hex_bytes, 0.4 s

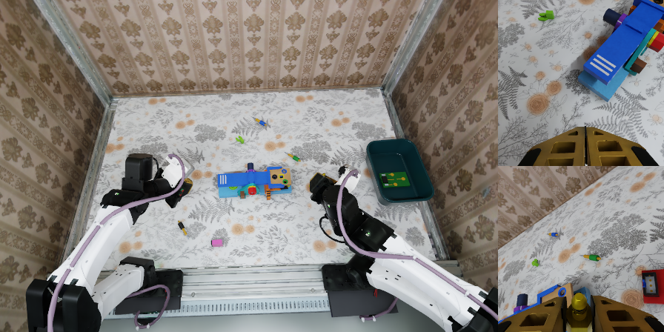R 188 760 390, -11 40 91, 85 51 -12, 18. L -199 789 393, 54 67 51, 69 0 -73, 0. Camera 939, -2 87 49, 100 2 0

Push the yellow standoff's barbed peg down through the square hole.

7C06E3869A548394FAF3A800800800800800800FFF
